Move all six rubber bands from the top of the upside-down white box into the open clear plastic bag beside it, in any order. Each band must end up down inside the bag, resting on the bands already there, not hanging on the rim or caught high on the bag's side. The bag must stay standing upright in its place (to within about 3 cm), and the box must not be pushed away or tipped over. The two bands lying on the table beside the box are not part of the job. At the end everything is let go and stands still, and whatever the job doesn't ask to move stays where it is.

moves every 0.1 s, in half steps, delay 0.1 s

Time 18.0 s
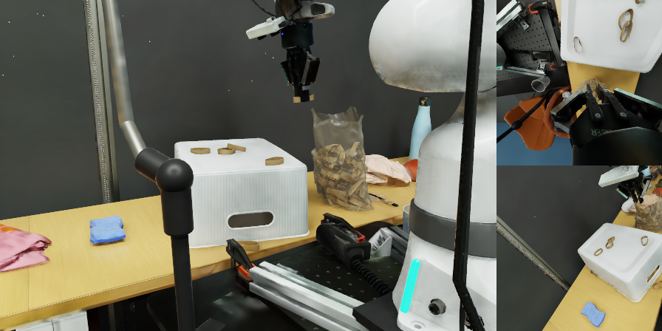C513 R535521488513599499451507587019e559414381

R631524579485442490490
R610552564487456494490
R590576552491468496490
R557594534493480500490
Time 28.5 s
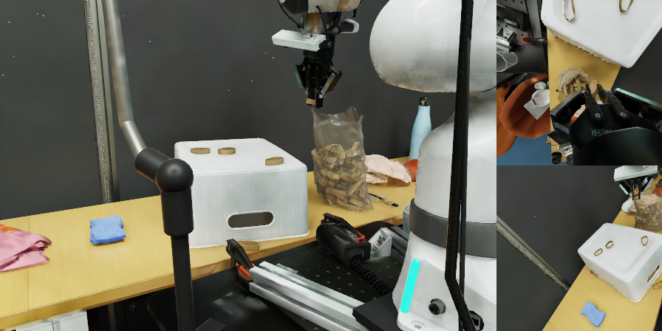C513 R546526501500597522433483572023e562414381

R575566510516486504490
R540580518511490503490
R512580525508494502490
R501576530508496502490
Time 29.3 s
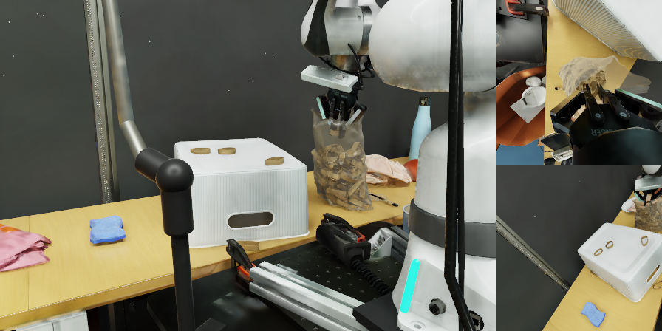C513 R556546504498597525429481568023e562417391

R498492517508498502490
R497488515509498504490
R498488513509498504490
R498490513508498502490
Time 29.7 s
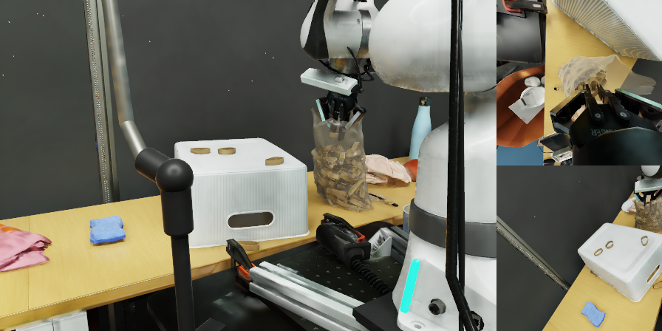C513 R556547505498597526429480568023e562418393

R498492508505498501490
R499496503
hold
hold
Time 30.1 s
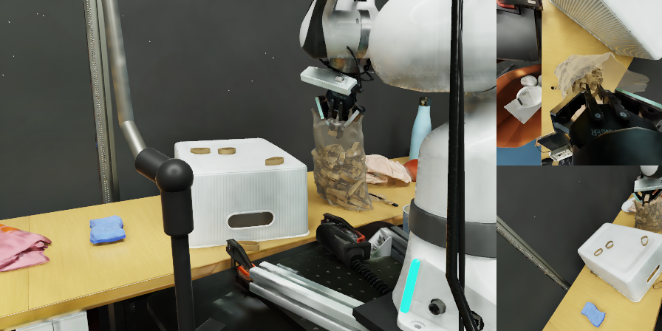C513 R555545506496596528429478567022e562418393

R505500497
R504500495
R502500496
hold
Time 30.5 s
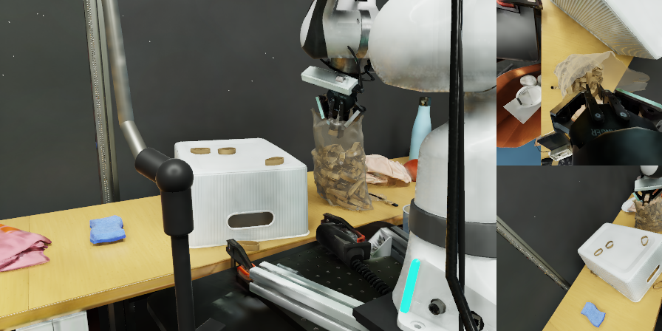C513 R556545506496596529429477567022e562418393

hold
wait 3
R499498498502500499514
R499498498502500499508
R499498498500500500508
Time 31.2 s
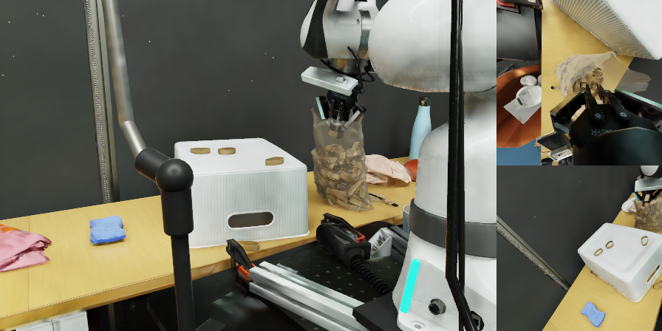C513 R556546506496596529429477567029e562418393

hold
hold
hold
hold
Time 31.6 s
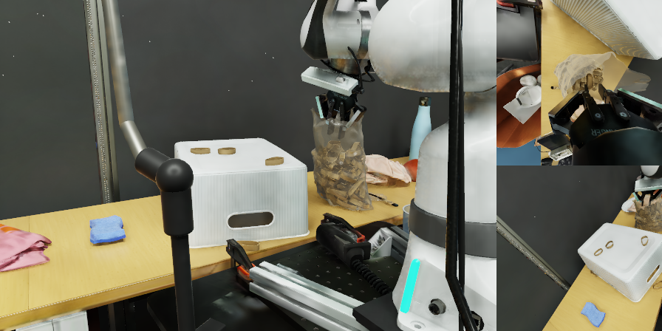C513 R555545506496596529429477567030e562418393

hold
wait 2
R501474490
R502448483
R499414470
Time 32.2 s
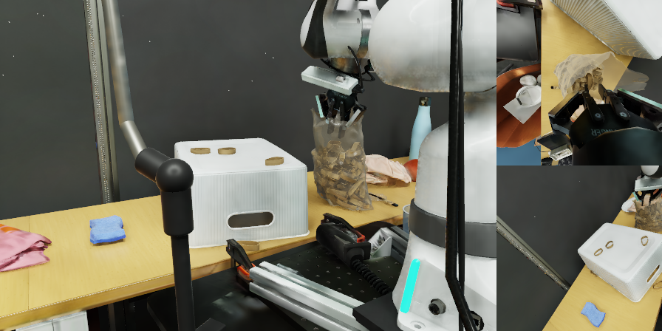C513 R555544506496596529429477567030e562417390

R498386460
R458388455494514501517
R418398453489524502517
R373434460487532501514
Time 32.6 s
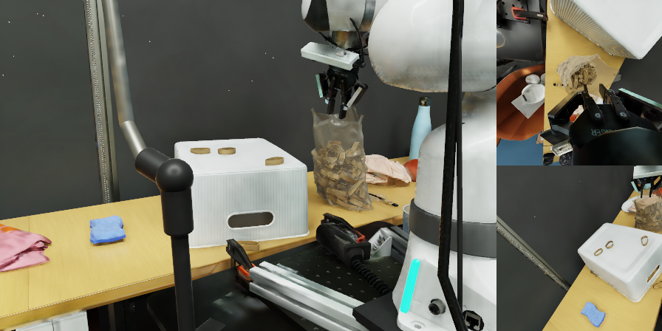C513 R551528501496596527432477570043e563414380

R346466473484536500500
R336490488484538500500
R337502501482540501500
R339510509482540501500
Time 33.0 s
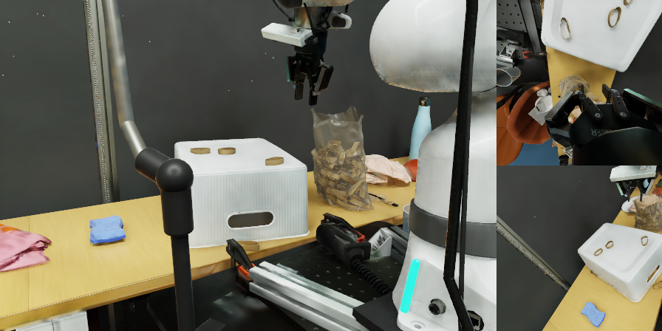C513 R527522494498598521445482581047e560414376

R339514516482540501500
R336522520482540501500
R334528519482540501500
R334540519481540499500
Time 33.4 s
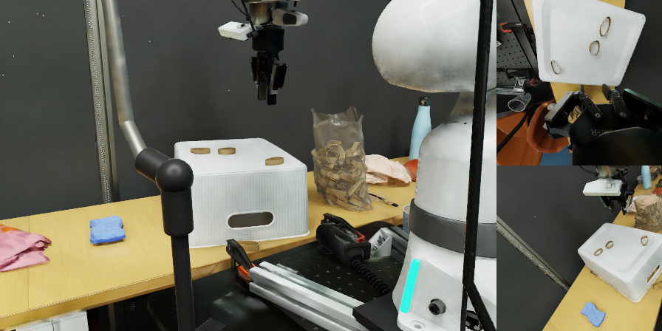C513 R503523492499599513462487591047e554416384

R335552521481540499500
R344572522481540499500
R355586525481538499500
R386602526486530499500
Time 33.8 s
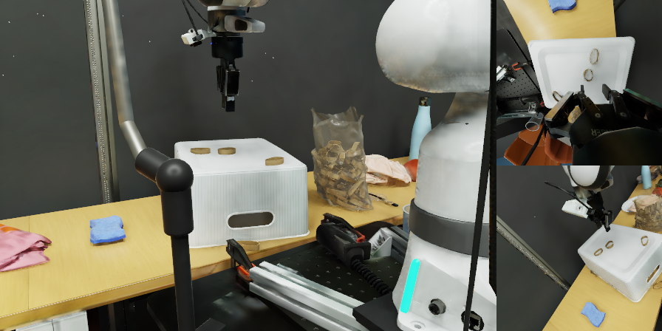C513 R480530490499600505479495598047e547422396

R409612527490524499500
R441610525494516497500
R460602527498510497500
R473586529502506499500
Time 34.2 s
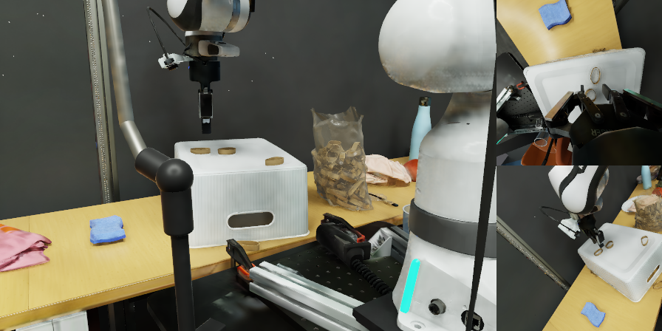C513 R471543489500600499487501599047e540428405

R482572529
R485554527
R489540525
R489530525503504498500
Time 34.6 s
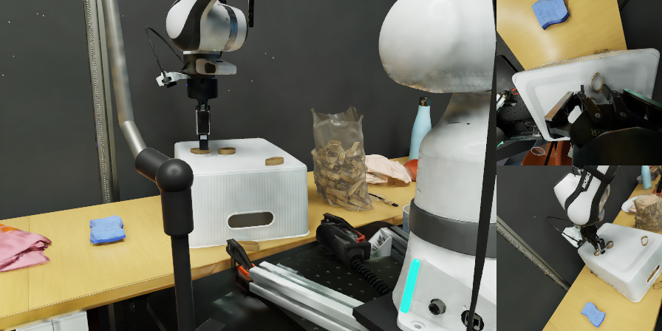C513 R469552490499600498488502599047e538432409

R488524523503504498500
R488522523505504497500
R490520522505504497500
R490518522
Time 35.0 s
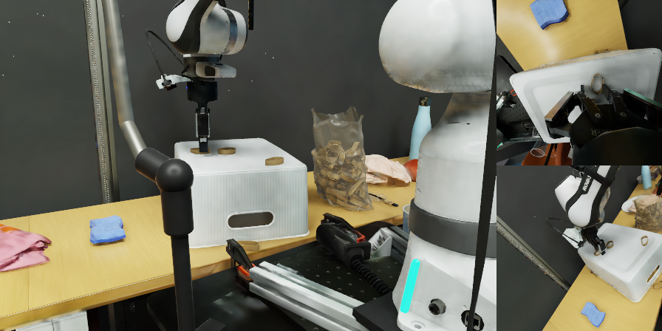C513 R469553490499600498488502599047e537433410

R490518522
R490518522
R490518519
R494514513
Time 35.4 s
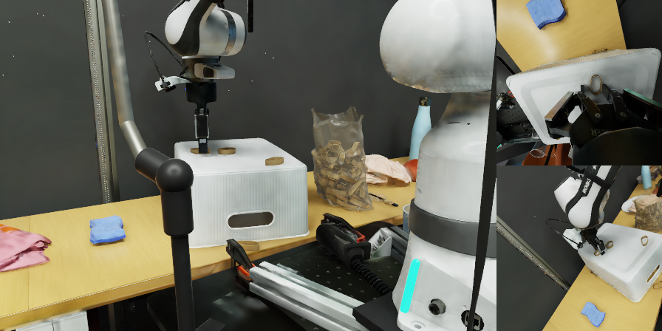C513 R468554492500600500489500599047e536434411

R496508509
R500500504
hold
R502498496
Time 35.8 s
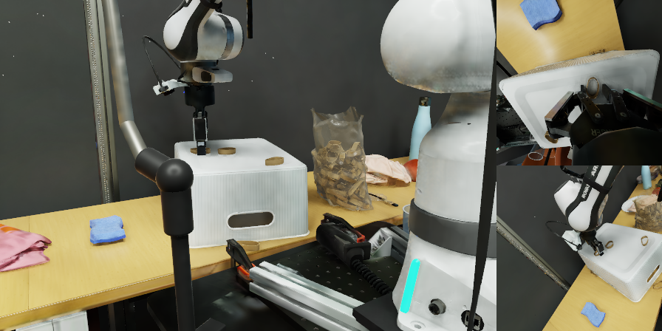C513 R467556493500600500490500599047e535435412

R502498496
R502498496
R502498496
R502498496
R502498496
R502498496
R502498496
R502498496498498501460
R502498496498498501460
R502498496498498501460
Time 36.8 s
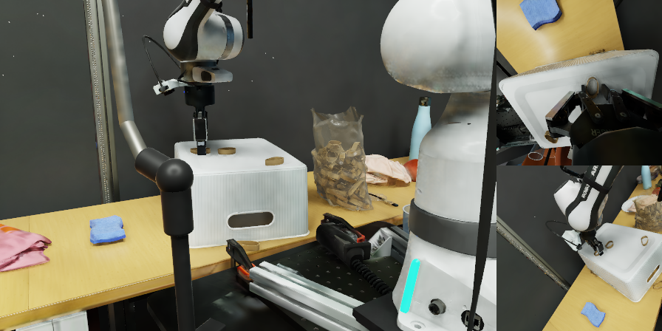C513 R467555494500600501490500599034e535435412

R504500495498498501466
R504502495498498501473
R503502494498498501473
R504502495498500501473
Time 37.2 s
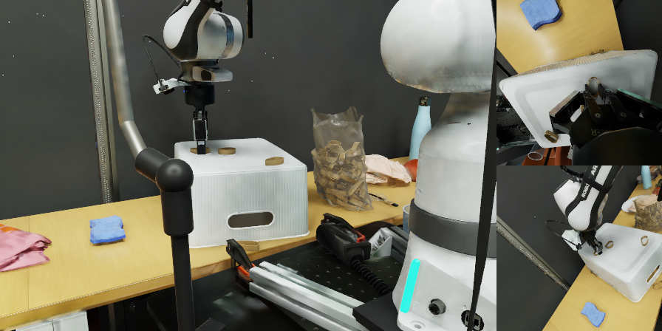C513 R467555494500600501489499599027e535435412

R504502495
R503502494
R501502495
R500502496
R500482496498498501490
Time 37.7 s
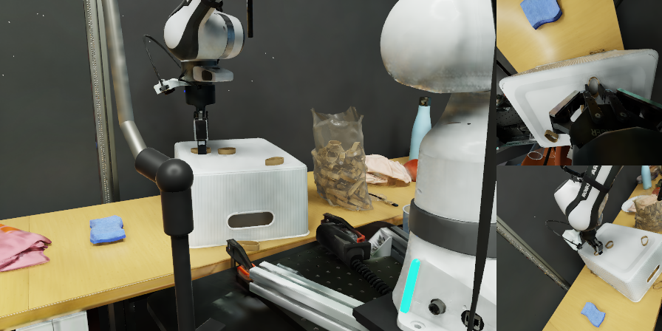C513 R468555493500600500489500599027e536435411

R500460496
R505430497499492498490
R511400498498486497490
R533376502499480494490
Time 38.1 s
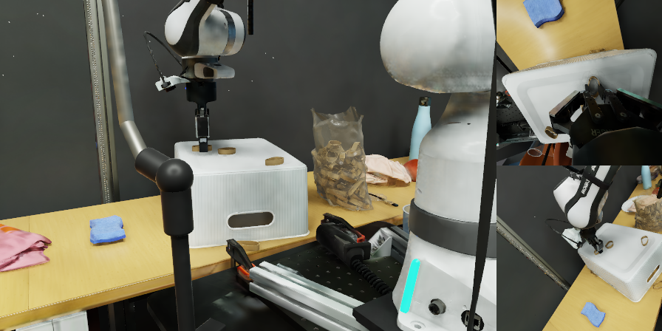C513 R469550493501600500486500599027e537432409

R554364506498476492490
R588374509497472490490
R614388513498470489490
R635414515498470489490
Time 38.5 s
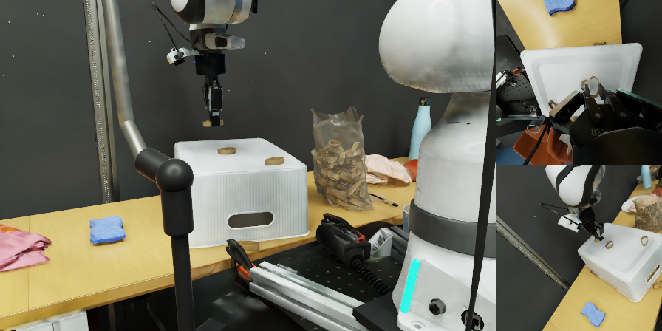C513 R480533494506600499472502596027e543426403

R650436513498470489490
R660456510499468487490
R664468509499468487490
R666476508501466486490
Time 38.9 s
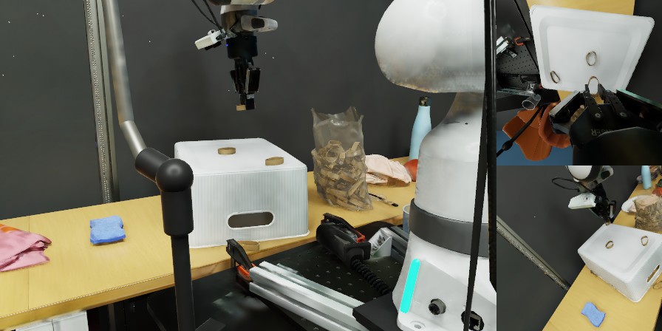C513 R503526496510599498458506590027e550421397

R665480511501466486490
R664482512503466485490
R661484516504466486490
R659490520505466488490
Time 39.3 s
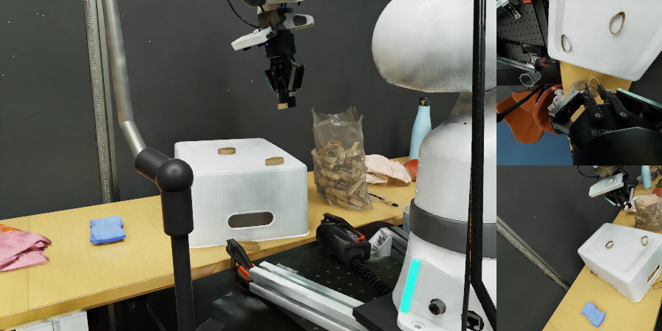C513 R529526497517599498444511582027e555418393

R655496522505466488490
R637518523506470490490
R621538523507474492490
R584558521508482493490
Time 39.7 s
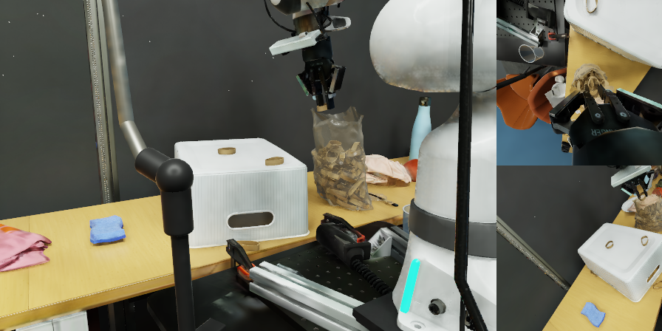C513 R551529498521598500433514573027e559417391

R558570520506490494490
R532570523506494494490
R520566528505496497490
R513552531505496497490
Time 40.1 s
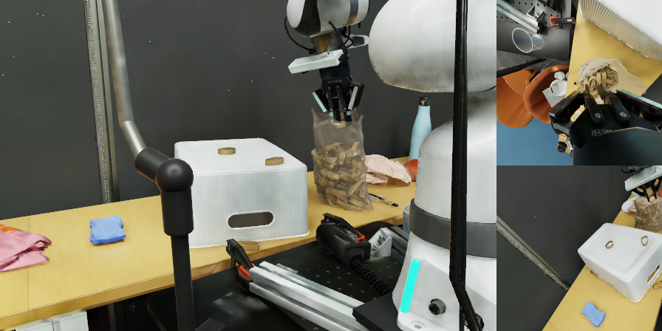C513 R559539497522598501431515571027e560418392

R513538531507498496490
R509520532507498496490
R506504531507498496490
R505496529507498496490
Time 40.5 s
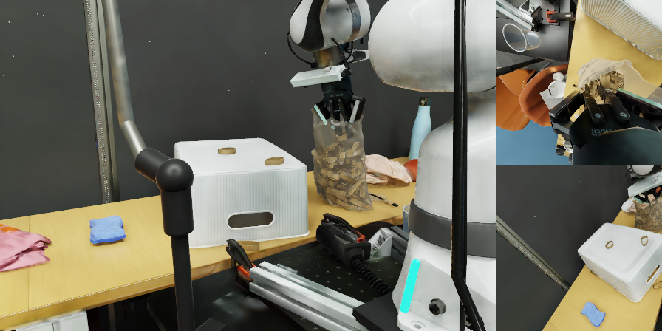C513 R560546497521598500430515570027e560419396

R505492529507498496490
R505492529507498496490
R505492529507500496490
R503492526505500497490
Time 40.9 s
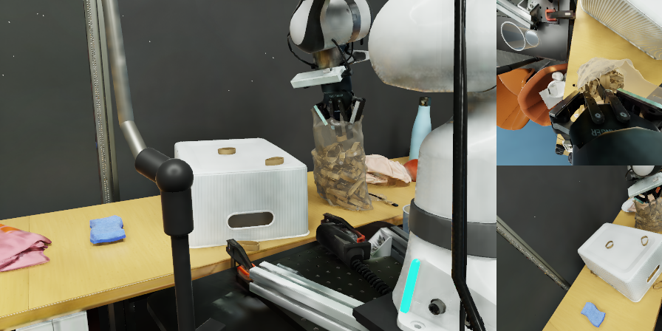C513 R560546499522598502430514569027e560420397

R500494521
R497498515
R496500509
R496502505
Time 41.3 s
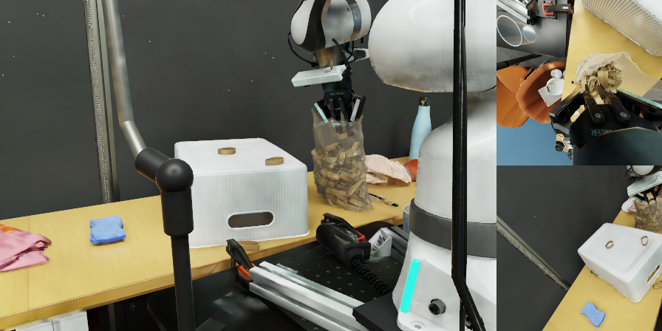C513 R561545501523597504430514570027e560420397

R497502502
hold
hold
R502498496
